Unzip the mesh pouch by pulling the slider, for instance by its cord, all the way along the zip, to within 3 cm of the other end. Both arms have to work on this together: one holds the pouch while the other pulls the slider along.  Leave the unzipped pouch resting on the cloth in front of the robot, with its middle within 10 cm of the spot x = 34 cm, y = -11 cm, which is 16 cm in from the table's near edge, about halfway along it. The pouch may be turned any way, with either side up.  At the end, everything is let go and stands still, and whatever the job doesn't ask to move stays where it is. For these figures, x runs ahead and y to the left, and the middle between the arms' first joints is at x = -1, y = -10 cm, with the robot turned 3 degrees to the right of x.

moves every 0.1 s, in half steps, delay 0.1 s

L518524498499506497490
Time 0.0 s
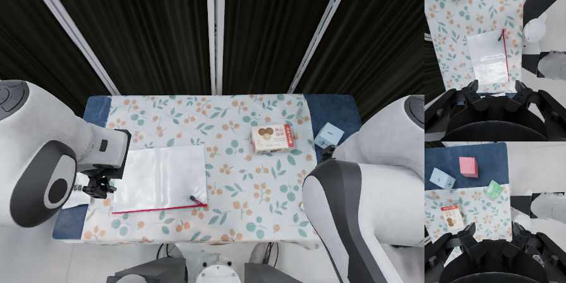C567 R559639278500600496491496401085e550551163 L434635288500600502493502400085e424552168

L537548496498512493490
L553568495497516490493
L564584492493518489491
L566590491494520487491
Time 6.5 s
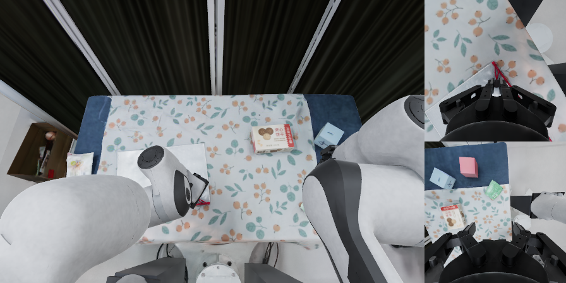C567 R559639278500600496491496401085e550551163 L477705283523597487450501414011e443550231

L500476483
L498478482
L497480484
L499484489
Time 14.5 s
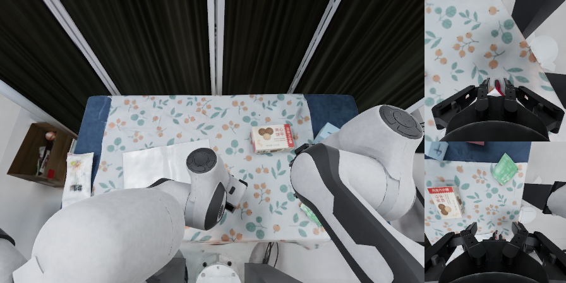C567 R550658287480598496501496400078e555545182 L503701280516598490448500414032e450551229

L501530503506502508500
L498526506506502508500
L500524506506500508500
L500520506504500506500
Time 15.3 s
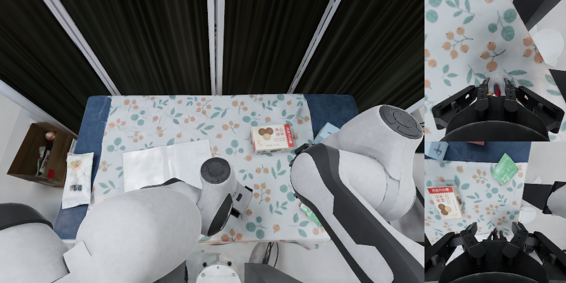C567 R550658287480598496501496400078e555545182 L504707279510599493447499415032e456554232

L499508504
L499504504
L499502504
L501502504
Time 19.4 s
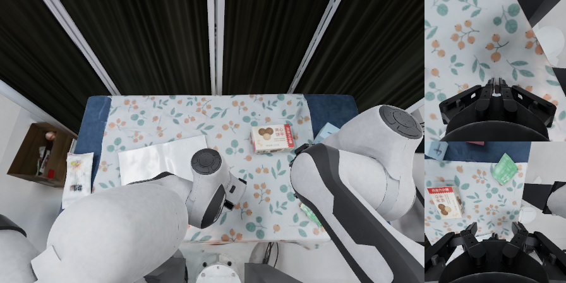C567 R550658287480598496501496400078e555545182 L499703285510599494449500414011e452552231

L480476489
L486478487
L487478487
L490480486
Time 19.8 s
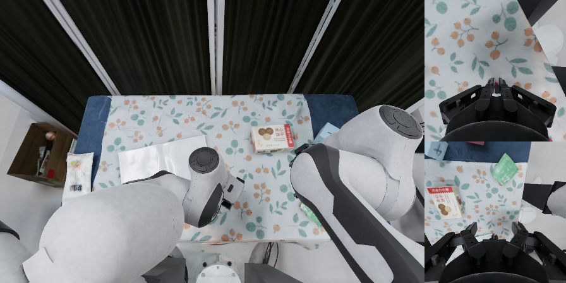C567 R550658287480598496501496400078e555545182 L498702285510599494448500414011e450551230

L490480486
L491482489
L494486492
L498492493
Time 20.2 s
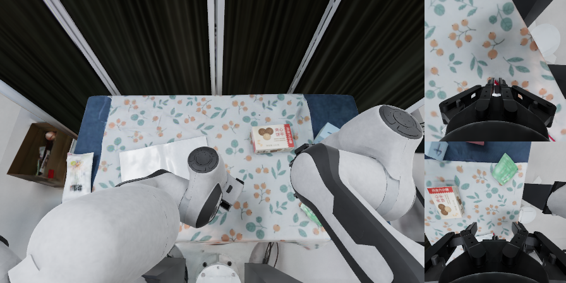C567 R550658287480598496501496400078e555545182 L497701284509599493446499416011e449550229

L501498496
hold
L504504499
L504504499
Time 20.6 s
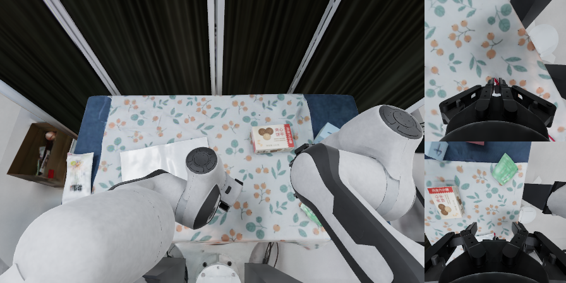C567 R550658287480598496501496400078e555545182 L496699283509599493446499416011e448549228

L504504501
L503504503
L501504503
L501504504
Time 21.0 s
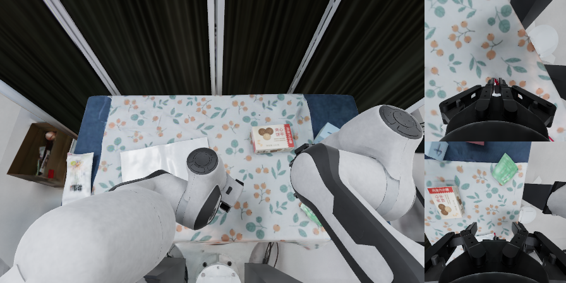C567 R550658287480598496501496400078e555545182 L496699283509599493447499415011e448549227

L501504504
L501504503
L501504503
L501504503
L503502503
L503502503
L503502503
L503502503
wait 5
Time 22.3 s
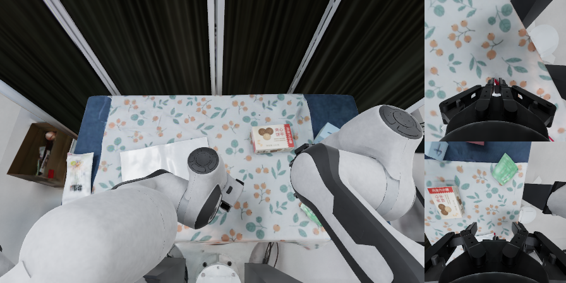C567 R550658287480598496501496400078e555545182 L496700283509599493447499415011e448550228

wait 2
L480500508
L459502514
L449516519
L443528518
L453538513
L466544507
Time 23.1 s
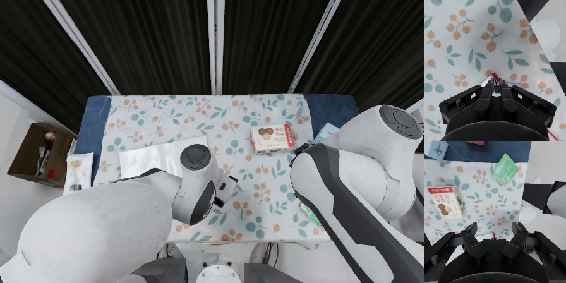C567 R550658287480598496501496400078e555545182 L491702286508599494447499415011e448550230

L481538500
L491532497
L498518495499500496514
L501508496499500496514
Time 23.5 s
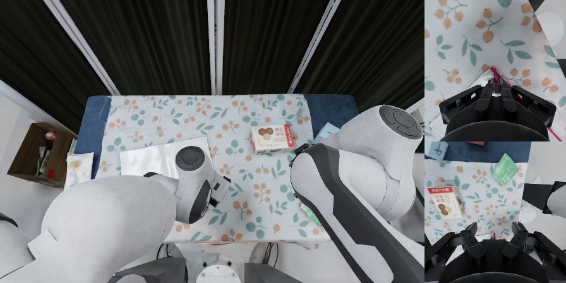C567 R550658287480598496501496400078e555545182 L487707287507600494447499415011e450552234

L503502499499500496514
L503502499499500496507
hold
hold
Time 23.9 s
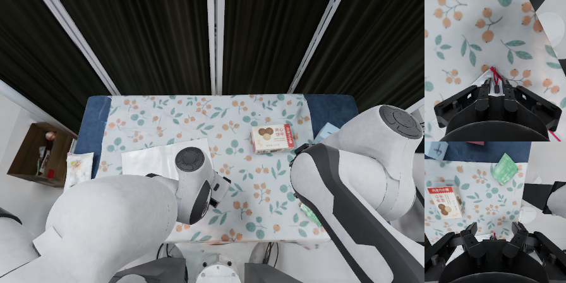C567 R550658287480598496501496400078e555545182 L487707287508599494447499415025e451553234

hold
hold
hold
hold
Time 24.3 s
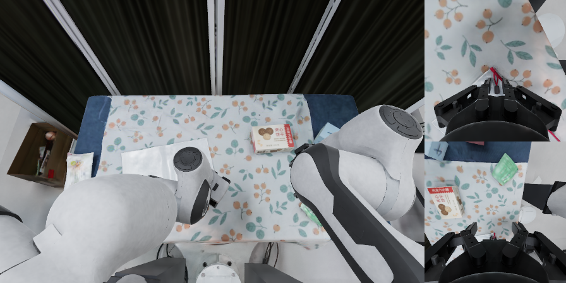C567 R550658287480598496501496400078e555545182 L488708287510599494447500415025e450553235

hold
L495500502496500494500
L487500506490500486500
L482500511486500480500
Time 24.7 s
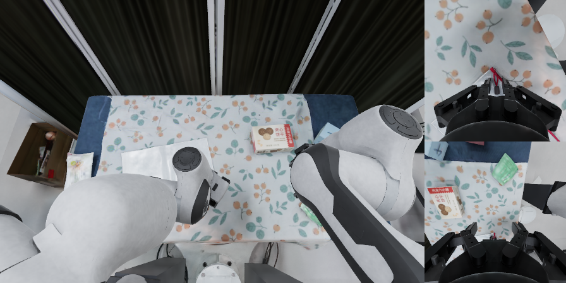C567 R550658287480598496501496400078e555545182 L488708287511599493447500415025e450553235

L478502514483500477500
L482502509485502482500
L492504504489502490500
L501504496493502496475
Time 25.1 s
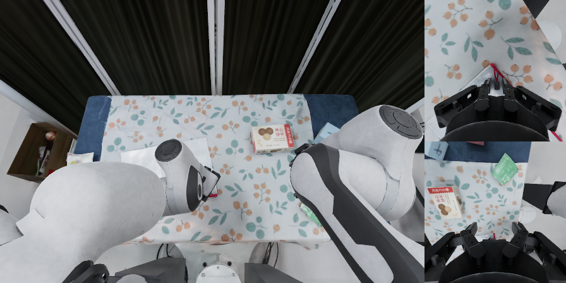C567 R550658287480598496501496400078e555545182 L484707289521597488448501415026e446553238

L507504492494502498475
L507504492494502498478
L507504492494502498486
L505506491494502498488
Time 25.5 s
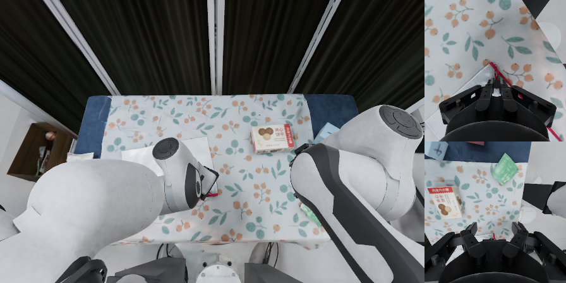C567 R550658287480598496501496400078e555545182 L484707290522597488448501415012e446553238

L505504491494502498488
L504504493496502499488
L503504492
L502504494
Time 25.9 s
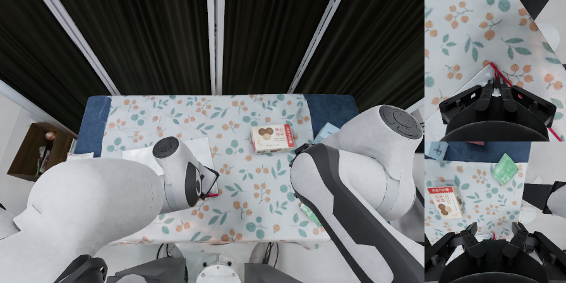C567 R550658287480598496501496400078e555545182 L484707289523596486447501415012e446553238

L502504494
L499504496
L499504496
L499504496
L499504496
L499504496
L499504496
L499504496
L502490494
L504476493
L514464490
L522452486
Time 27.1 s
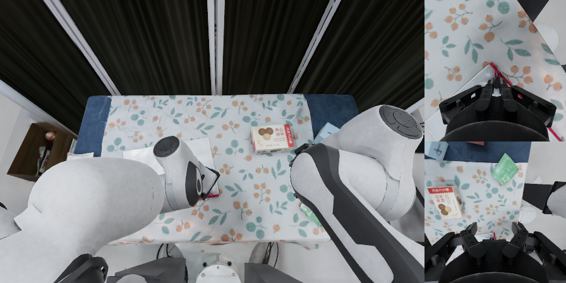C567 R550658287480598496501496400078e555545182 L485707289523596485447500415012e446553239

L518454491
L510456497505498504490
L501462503505496504490
L494468504505496504490
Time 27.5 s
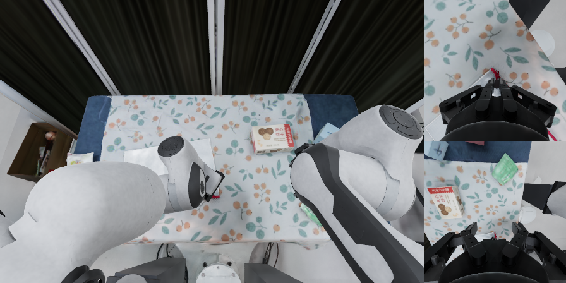C567 R550658287480598496501496400078e555545182 L489705286524596483446498416011e446552237

L490470505505498504490
L490472505505498504490
L490474505506498502490
L491478501
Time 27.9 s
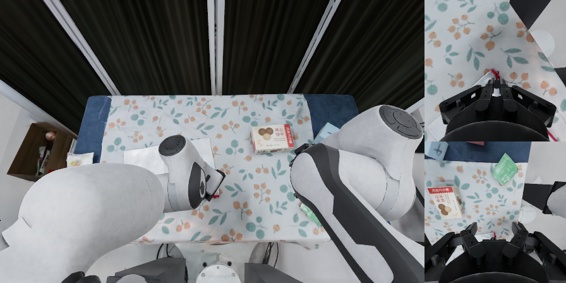C567 R550658287480598496501496400078e555545182 L489704287523596484446499416011e445551235

L492486499
L494494498
hold
L500504500
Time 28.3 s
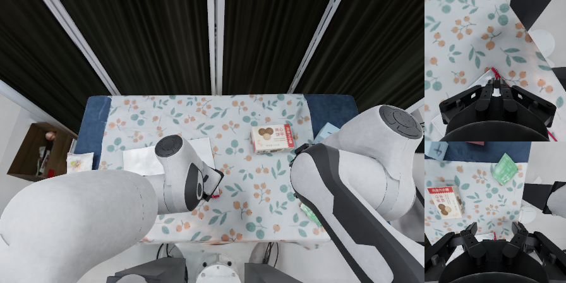C567 R550658287480598496501496400078e555545182 L488701287523596486447500415011e444550232

L502506501
L503506503
L503506503
L501506503
L501506503
L501506503
L503506503
L502504505
L502504505
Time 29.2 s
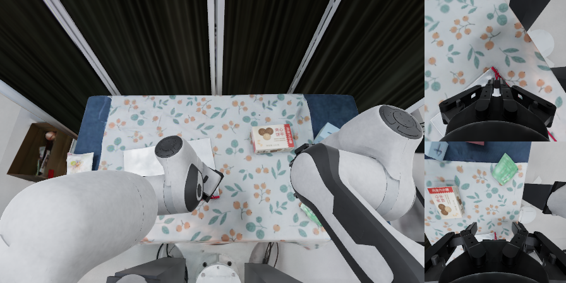C567 R550658287480598496501496400078e555545182 L488701286523596485447500415011e444550232

L502502505
L502500505
L502500505
L501500504
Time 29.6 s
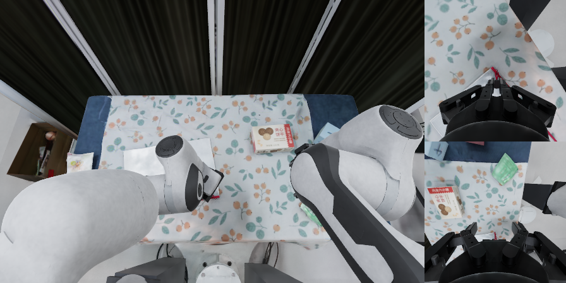C567 R550658287480598496501496400078e555545182 L488701287523596485447499415011e444550233

hold
hold
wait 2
R494514506501498504481 L509492505498498499490
R489528513500496506481 L520484509499498497490
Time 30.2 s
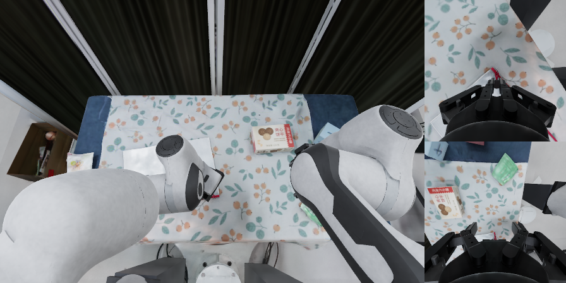C567 R550658287480598496501496400076e555545182 L488701287523596485447500415011e444550233

R483540519501496511485 L542474514496496494490
R475548523499496515494 L560464516492494491490
R471550524499494516500 L580458515491492489490
R469548523499494516500 L593458513490490486490
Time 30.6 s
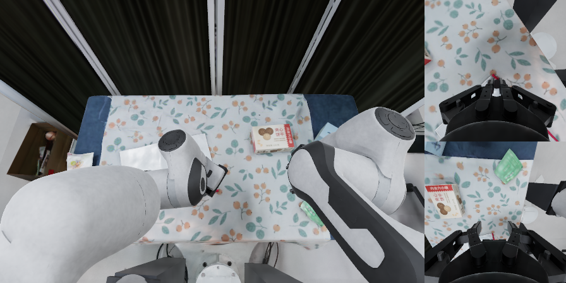C567 R549663289477597496503497400059e555544187 L493698290525596485448501415011e444550233

R474534521500496513500 L580466506489490488490
R473530523500496513500 L586474496489490488490
R471530524502496513500 L591478489487490487490
R474524521501496511500 L579484487489490490490
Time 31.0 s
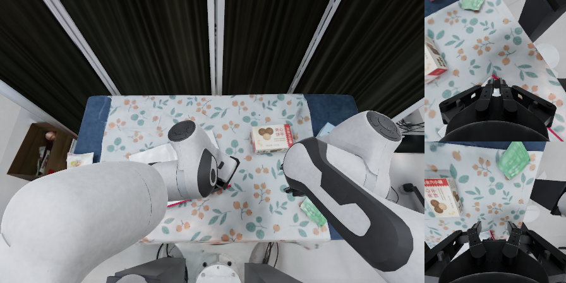C567 R547669291473596495505496400059e556543194 L502693293530594484450501413011e445550233

R472528520501496511500 L586488477487490487490
R469532521500496513500 L591490470488490485490
R472526520501496511500 L576492469489490488490
R472530520500496513500 L576494456490490486490
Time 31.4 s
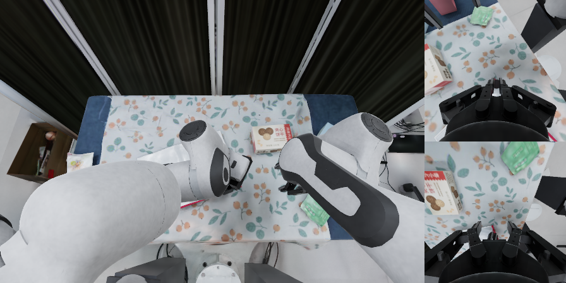C567 R544674292468595495507497400059e555543201 L515692290537591482454501411011e448552234

R470532519502496513500 L576496446490490486490
R475528519501496511500 L563496452492492487490
R473530518501496511500 L556498441494492487490
R469532517501496511500 L551500433494490485490
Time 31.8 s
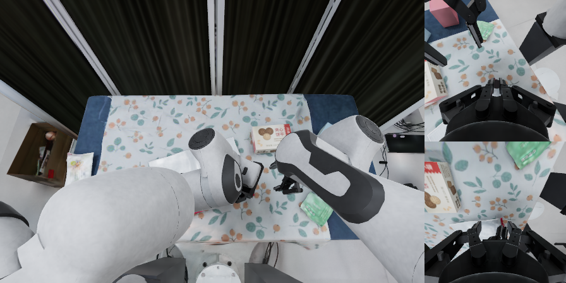C567 R541678294464593494509497400059e555544207 L525691283544587478458499409011e450552234

R471526517501498511500 L537500441498492489490
R469532517502496511500 L522502436498494489490
R467536516502496513500 L509500436499494489490
R461540516502496513500 L498498444501494492490
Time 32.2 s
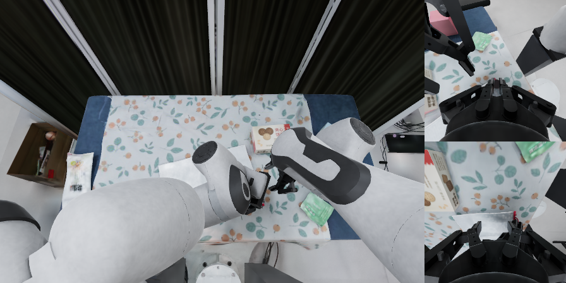C567 R538683295460591493511498401059e553545213 L532691275550583477461498408011e451552233

R459544515502494513500 L491496452502494494490
R457546515502494513500 L471496475
R457546515502494513500 L453494496
R455546514501496511500 L442502510
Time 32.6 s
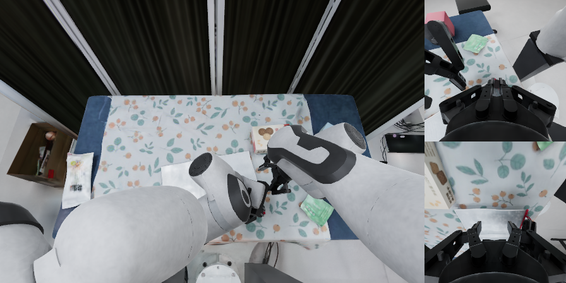C567 R533688295454589493513499401059e551547220 L531693269553581477463498407011e452552232

R453544513501496509500 L435510516
R451540513501498504500 L442520514
R454536512 L453524507
R458530511 L468526502
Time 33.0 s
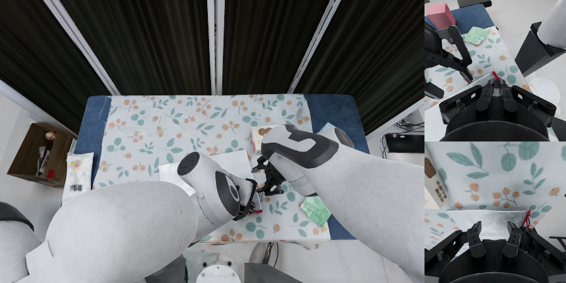C567 R529694295451587492515499401059e549549226 L524695272553582479464499407011e450552233

R469520510 L480520497
R473516510 L487520495
R476512509 L491518497
R476512509 L492518497
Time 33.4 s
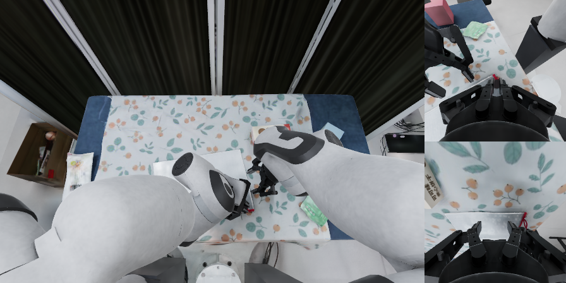C567 R525698295452587491515498401059e547550230 L520699273553582479464500407011e450553235

R474512508 L492520499
R474512508 L493520502
R474514508 L494520504
R476512509 L496516505
